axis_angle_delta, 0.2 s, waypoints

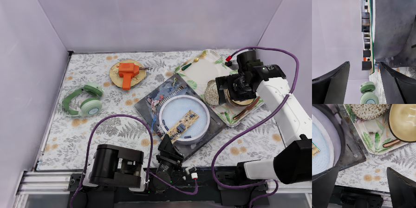R 289 -267 179, 41 6 -91, 15 -99 0, 84. L 146 -8 95, 91 -41 -4, -6 -3 -100, 52. Camera -127 25 847, 51 2 -86, 0 -100 -2

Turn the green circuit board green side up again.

right rotation: -0.15 -0.85 0.51 0.1; gripper: 8.5
left position: -1.1 0.7 0.0; rotation: -0.02 -0.36 0.93 1.0; gripper: 5.2
